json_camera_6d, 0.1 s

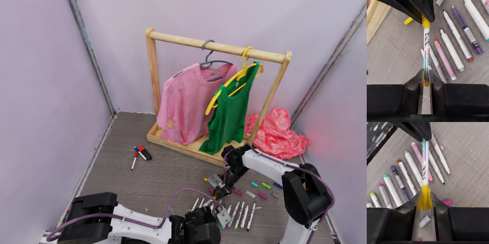R 138 320 785, -63 76 16, -57 -60 57, 13. L 64 360 739, 43 -11 90, 47 87 -11, 9. Camera 864, 1 -69 -73
{"right": {"position": [0.138, 0.320, 0.785], "rotation": [-0.526, -0.266, -0.808, -0.568, -0.597, 0.566], "gripper": 0.013}, "left": {"position": [0.064, 0.360, 0.739], "rotation": [0.771, -0.475, -0.425, 0.475, 0.873, -0.114], "gripper": 0.009}}

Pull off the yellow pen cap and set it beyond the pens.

{"right": {"position": [0.178, 0.302, 0.805], "rotation": [-0.602, -0.180, -0.778, -0.560, -0.599, 0.572], "gripper": 0.000}, "left": {"position": [0.031, 0.375, 0.742], "rotation": [0.832, -0.420, -0.363, 0.418, 0.904, -0.088], "gripper": 0.000}}
